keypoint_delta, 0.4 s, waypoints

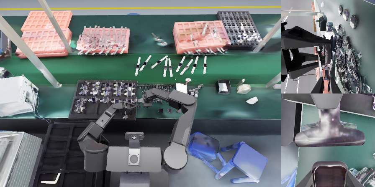R 17 1229 544, -17 99 -3, -16 0 99, 36. L -69 1218 529, 97 17 16, -16 99 -4, 8. Camera 1352, -2 88 47, 100 2 0

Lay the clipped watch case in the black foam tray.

R501498500497500511501500491 L515502502501495500499511499
